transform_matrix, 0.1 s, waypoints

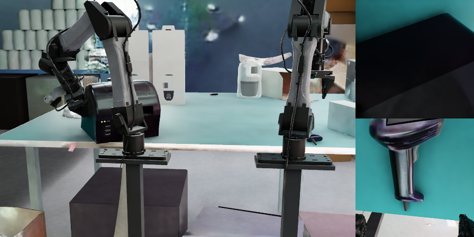R 315 -341 151, -1 1 -100, 12 -99 -1, 72. L 268 477 108, 56 -16 -81, 79 40 46, 94. Camera -1106 -31 369, 97 11 -21, 12 -99 -1
right matrix: 0.993 0.120 -0.013 0.315 0.120 -0.993 0.012 -0.341 -0.011 -0.013 -1.000 0.151; gripper: 0.072
left matrix: -0.248 0.792 0.557 0.268 0.903 0.398 -0.164 0.477 -0.352 0.462 -0.814 0.108; gripper: 0.094

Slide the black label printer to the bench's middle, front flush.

right matrix: 0.992 0.126 -0.021 0.315 0.126 -0.992 0.009 -0.341 -0.020 -0.012 -1.000 0.152
left matrix: -0.161 0.809 0.565 0.283 0.877 0.380 -0.293 0.433 -0.452 0.448 -0.771 0.116
